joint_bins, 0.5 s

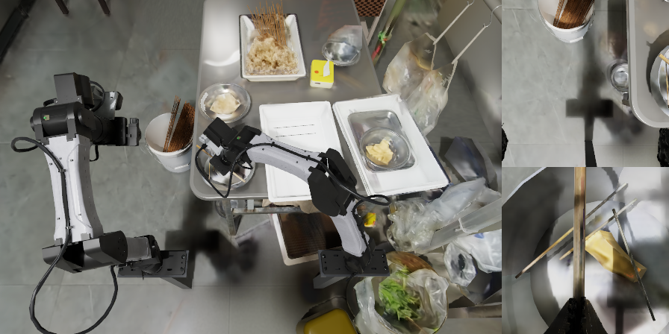R joints 54 122 103 -46 1 3, 305 104 92, 26 32 -91, 77 -64 -1, 6. L joints 11 76 99 -85 7 10, 272 348 307, 47 -2 -88, -1 -100 2, 94. Camera -164 10 952, 47 0 -88, 0 -100 0

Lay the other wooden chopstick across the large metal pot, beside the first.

129 128 129 127 129 128 60 128 128 128 128 128 128 255
